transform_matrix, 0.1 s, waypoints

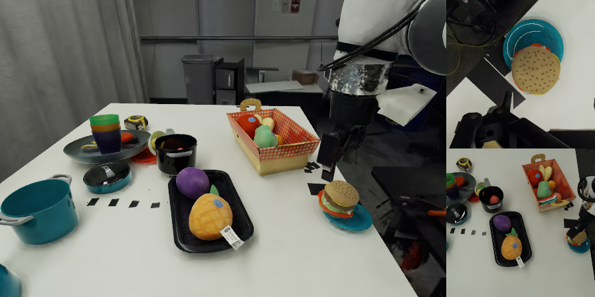R 365 -105 110, -3 1 -100, 68 73 -2, 88. Camera 566 340 399, 7 -87 -48, -100 -8 0
matrix: -0.731 0.682 -0.034 0.365 0.682 0.732 0.011 -0.105 0.032 -0.016 -0.999 0.110; gripper: 0.088

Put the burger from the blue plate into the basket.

matrix: -0.734 0.679 -0.004 0.350 0.679 0.734 -0.004 -0.108 0.000 -0.006 -1.000 0.115
